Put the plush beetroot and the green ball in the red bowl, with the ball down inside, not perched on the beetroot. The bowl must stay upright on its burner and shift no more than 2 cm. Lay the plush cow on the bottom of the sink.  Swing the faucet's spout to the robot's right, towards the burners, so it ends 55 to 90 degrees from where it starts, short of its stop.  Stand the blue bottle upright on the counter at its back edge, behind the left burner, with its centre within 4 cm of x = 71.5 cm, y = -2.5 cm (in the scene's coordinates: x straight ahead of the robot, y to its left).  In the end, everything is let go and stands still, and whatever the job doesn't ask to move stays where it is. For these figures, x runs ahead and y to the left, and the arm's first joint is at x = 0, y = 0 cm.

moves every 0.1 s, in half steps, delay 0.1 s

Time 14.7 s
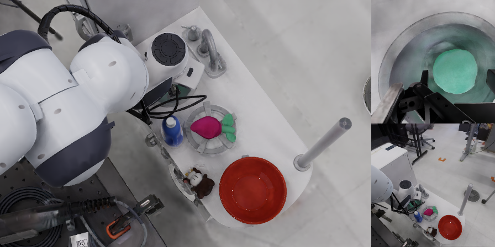C575 R484813364492598519463479591076e451658297

R504528504
R504522504
R502516504
R502512502
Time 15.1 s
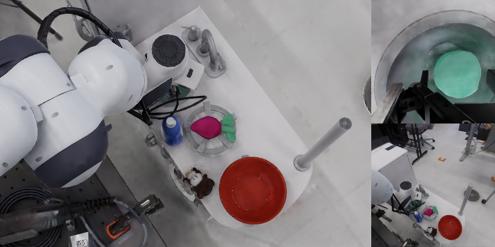C575 R484815365493598519463479591076e449662296

R502508502
R502508502
R502508500
R500506502
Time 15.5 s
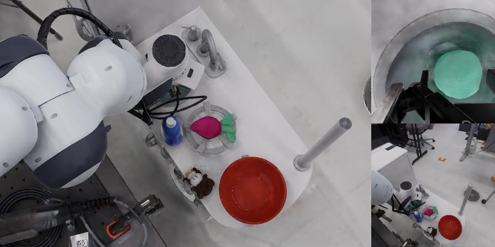C575 R484816365492598519463479591076e449663296

R500506502
hold
hold
hold
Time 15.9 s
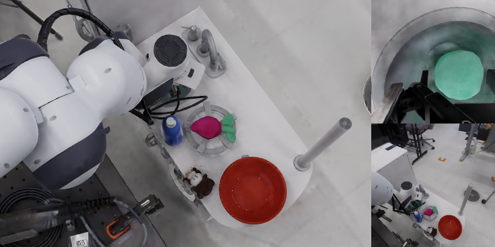C575 R484817365492598519463479591076e449664296

hold
hold
hold
R498498498500498500460
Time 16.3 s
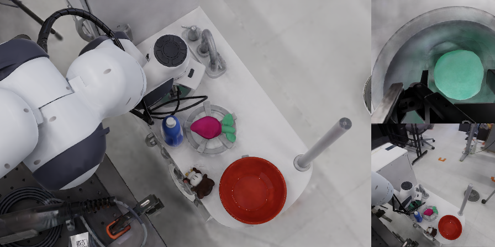C575 R484817365492598519463479591076e448664296

R498498498500498500460
R498498498500500500460
R498498498500500500460
R500498498500500500460
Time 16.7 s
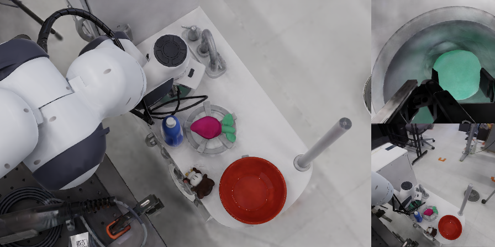C575 R484817365492598519463479590052e448664296

R500498498500500500460
R500498498500500500460
R500498498500500500460
hold
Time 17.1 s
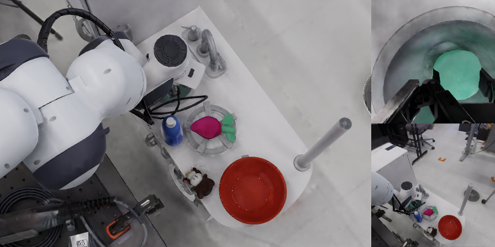C575 R484817365492598519463479590050e449663296

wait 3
R502452490500504500490
R506404480498508500490
R514362468496522500490
R518334452494536502490
R510366452492532502490
